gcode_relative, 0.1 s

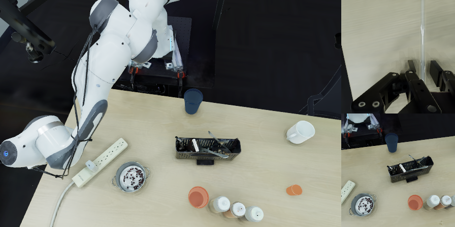R 587 -276 17, -35 8 -93, 27 96 -2, 28. Camera 817 164 893, -46 -5 -89, -11 99 0

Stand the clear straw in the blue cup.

G91 G1 X0.0 Y0.0 Z0.0 A0.0 B0.0 C0.0 S28.8
